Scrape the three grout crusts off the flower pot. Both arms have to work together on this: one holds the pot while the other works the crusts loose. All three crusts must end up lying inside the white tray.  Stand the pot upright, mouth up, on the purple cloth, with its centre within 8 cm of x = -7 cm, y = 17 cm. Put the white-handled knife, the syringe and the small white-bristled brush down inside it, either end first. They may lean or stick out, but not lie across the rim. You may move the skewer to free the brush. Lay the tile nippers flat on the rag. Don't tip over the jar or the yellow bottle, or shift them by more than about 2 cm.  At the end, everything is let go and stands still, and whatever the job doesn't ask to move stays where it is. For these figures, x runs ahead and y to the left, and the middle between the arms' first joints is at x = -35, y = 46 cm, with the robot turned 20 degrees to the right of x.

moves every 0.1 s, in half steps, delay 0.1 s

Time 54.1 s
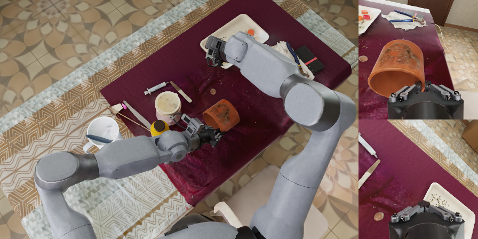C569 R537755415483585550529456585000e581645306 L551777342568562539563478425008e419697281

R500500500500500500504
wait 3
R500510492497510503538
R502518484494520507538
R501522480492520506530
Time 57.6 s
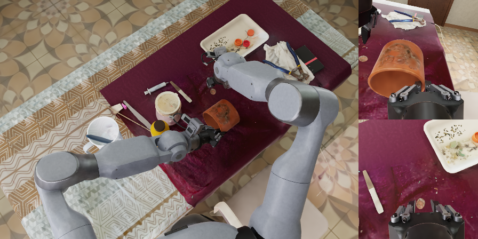C569 R541780393496596528596497527037e575648310 L551777342568562539563478425008e419697281

R498510491497506503500e528518505
R500510492497508503500e536520505
R496510491495508503500
R494508490495508503500
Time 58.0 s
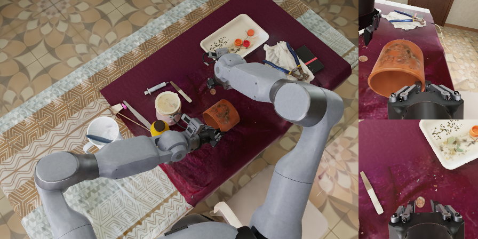C569 R541781392495596527598499521037e579650311 L551777342568562539563478425008e419697281

R498508493498506501500e526518502
R500508494498506501500e534522503
R496508491497506503500
R493504494
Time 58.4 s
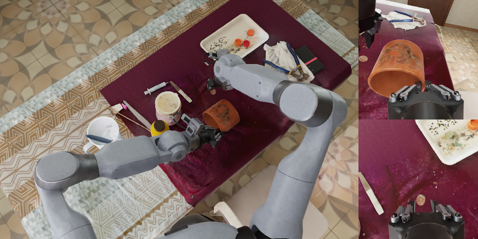C569 R541783390496597525599500516037e582653311 L551777342568562539563478425008e419697281

R497502497
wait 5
R500504500
R500508502
R500510502e519522505
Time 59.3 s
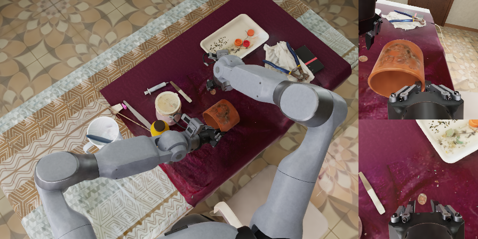C569 R541783390495597524599501516037e583654312 L551777342568562539563478425008e419697281

R499508504e526526504
R495508503
R495508503
R500504502
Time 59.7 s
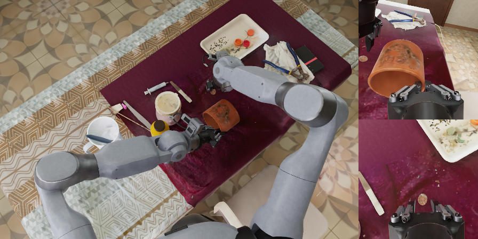C569 R540785390495597524599501515037e586658313 L551777342568562539563478425008e419697281

R500504502e520520503
R499506504e524524502
R498510501
R498508501
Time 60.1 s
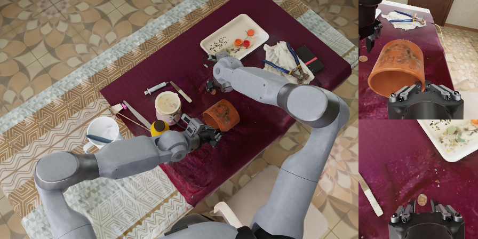C569 R540787390495597524599501515037e588661313 L551777342568562539563478425008e419697281

R500508502
R500508502e514518503
R498504501e516520502
R498504501
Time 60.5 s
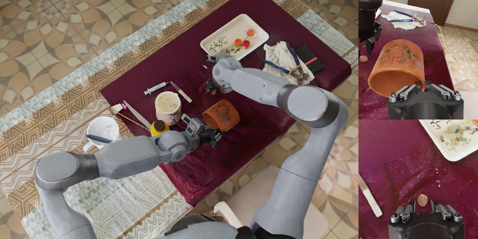C569 R540788390496597525599501515037e589663314 L551777342568562539563478425008e419697281

R498504501
R501504502
R500504502
R500504502e512516501
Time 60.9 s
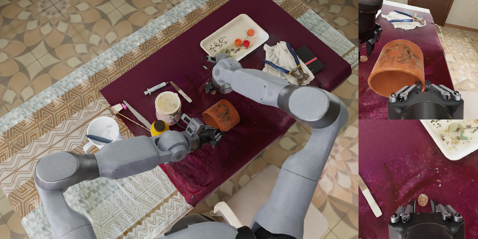C569 R540789390495597524599501515037e591664314 L551777342568562539563478425008e419697281

R500504502e514518501
R500504500
R500500500
hold
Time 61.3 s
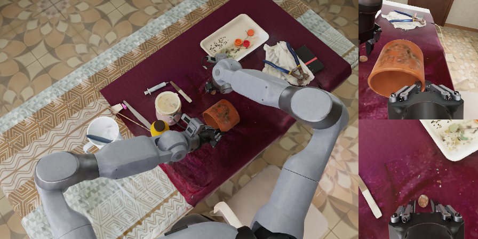C569 R540790391495597525599501515037e592666314 L551777342568562539563478425008e419697281

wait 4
R500500500500500500494
R500500500500500500494
R500500500500500500488
R500500500500500500488
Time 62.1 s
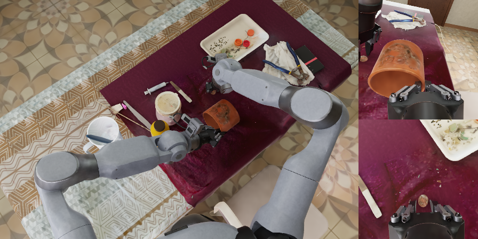C569 R540790391495597525599501516031e592666314 L551777342568562539563478425008e419697281

R500500500500500500488
R500500500500500500488
R500500500500500500488
R500500500500500500489
